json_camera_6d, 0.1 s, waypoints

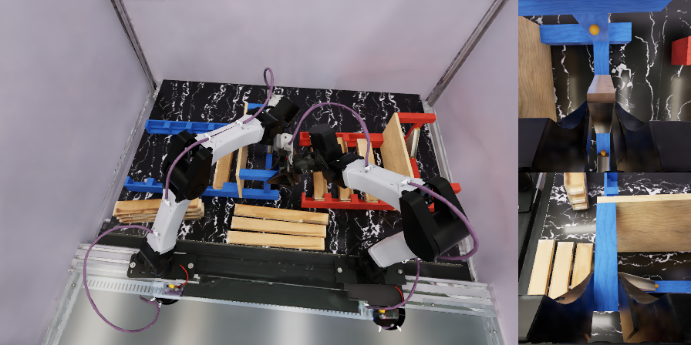R 36 10 869, -93 15 34, 5 -85 53, 24. L 42 -114 1011, 4 -15 99, 100 9 -2, 17. Camera 899, -1 -51 -86
{"right": {"position": [0.036, 0.010, 0.869], "rotation": [-0.364, -0.512, -0.778, 0.054, -0.846, 0.531], "gripper": 0.024}, "left": {"position": [0.042, -0.114, 1.011], "rotation": [0.084, -0.984, -0.156, 0.996, 0.089, -0.025], "gripper": 0.017}}

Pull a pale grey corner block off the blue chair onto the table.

{"right": {"position": [0.036, 0.010, 0.869], "rotation": [-0.364, -0.512, -0.778, 0.054, -0.846, 0.531], "gripper": 0.000}, "left": {"position": [0.040, -0.119, 1.006], "rotation": [0.057, -0.982, -0.180, 0.997, 0.064, -0.033], "gripper": 0.000}}
